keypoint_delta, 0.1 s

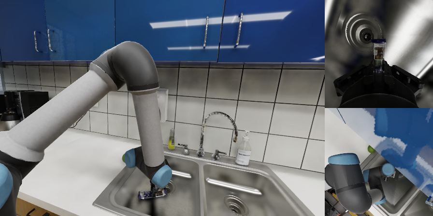R -18 559 579, 0 100 0, 26 0 -97, 22. Camera 455, 1 16 99, 100 -6 0

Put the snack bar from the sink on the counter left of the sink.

R500483500506501478494501522
